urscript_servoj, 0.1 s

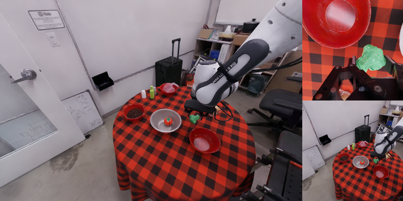R joints -2 35 -5 -122 4 156 59, 556 -70 103, -2 -1 -100, 94 35 -2, 56. Camera 359 437 644, 59 -51 -63, -68 -73 -5
servoj([-0.0339, 0.6147, -0.0892, -2.1217, 0.0711, 2.7216, 1.0366])
rq_move(84)

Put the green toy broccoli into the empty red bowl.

servoj([0.0536, 0.4560, -0.0662, -2.4174, 0.0575, 2.8754, 1.0666])
rq_move(207)
